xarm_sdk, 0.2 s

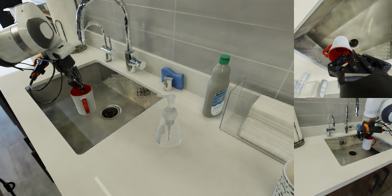R 506 158 40, 23 -18 -96, 59 81 -1, 8. Camera 221 -470 463, 58 53 -61, 65 -76 -4
arm.set_servo_cartesian([506.0, 157.8, 40.5, -179.2, 16.9, 144.3])
arm.set_gripper_position(80)

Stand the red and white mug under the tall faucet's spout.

arm.set_servo_cartesian([550.0, 221.3, -13.3, -179.8, 17.0, 150.5])
arm.set_gripper_position(0)
